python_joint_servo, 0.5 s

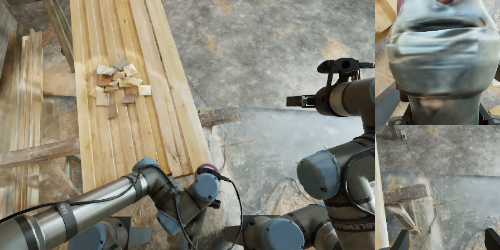R joints -72 -53 -112 -77 83 16, 372 -370 436, 50 0 -87, -1 -100 -1, 88. L joints -141 -86 -133 -52 90 -31, 131 -61 86, 0 1 -100, -34 -94 -1, 65. Camera 26 -23 1014, 43 1 -90, -1 -100 -2
right.servo_j([-1.264, -0.928, -1.954, -1.347, 1.442, 0.280])
right.gripper.move(0.088)
left.servo_j([-2.456, -1.506, -2.323, -0.914, 1.573, -0.541])
left.gripper.move(0.065)

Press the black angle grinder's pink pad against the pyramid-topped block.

left.servo_j([-2.454, -1.495, -2.319, -0.932, 1.573, -0.540])
left.gripper.move(0.025)
